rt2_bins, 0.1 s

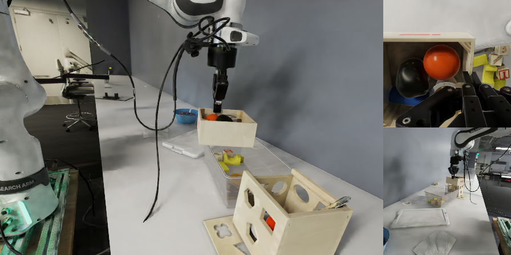R 523 -166 247, 0 -1 -100, 44 90 -1, 5. Camera 207 -627 374, 43 84 -33, 90 -44 5

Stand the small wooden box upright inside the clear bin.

0 135 126 123 128 128 131 254
